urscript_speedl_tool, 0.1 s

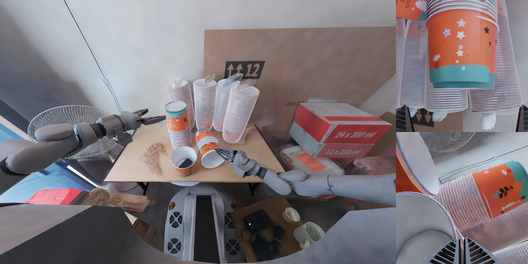R 110 530 430, -76 9 65, 17 -93 33, 4. L -230 316 497, 49 26 83, -86 -1 51, 119. Base. Camera 708, -1 67 74, 100 1 0

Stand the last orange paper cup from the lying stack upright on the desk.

speedl(in_tool([0.057, -0.022, -0.090, 0.00, 0.00, 0.00]), a=5) # right
rq_move(255) # right
speedl(in_tool([0.000, 0.000, 0.000, 0.00, 0.00, 0.00]), a=5) # left
rq_move(0) # left
set_base([0.000, 0.000, 0.00])
